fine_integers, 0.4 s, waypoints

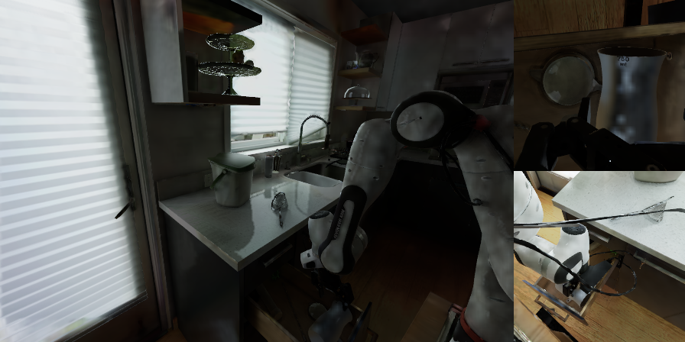R 345 26 -197, -22 -10 -97, -97 -4 23, 89. Camera 56 608 466, 76 -58 -28, -60 -80 2
34526,2643,-19704,21147,-20026,-1343,8900

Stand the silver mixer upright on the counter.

32943,1453,-25885,21142,-20044,-1355,8900
